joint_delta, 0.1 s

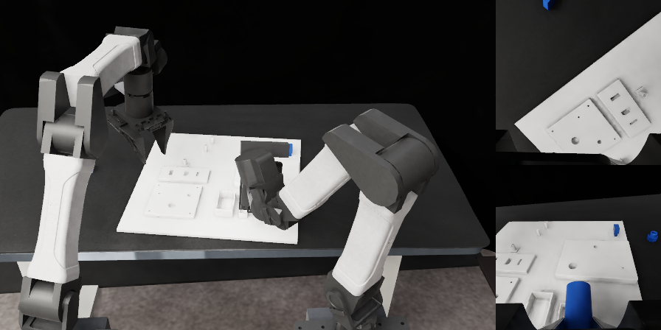R joints 38 81 23 32 34 20, 318 -102 58, 93 2 -38, 0 -100 -7, 29. L joints -16 127 125 -85 -6 -58, 395 115 125, 8 9 -99, 67 -74 -1, 50. Camera -542 -43 776, 81 -4 -59, -5 -100 0

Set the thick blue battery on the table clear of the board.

R537565564556376402471 L500500500500500500499
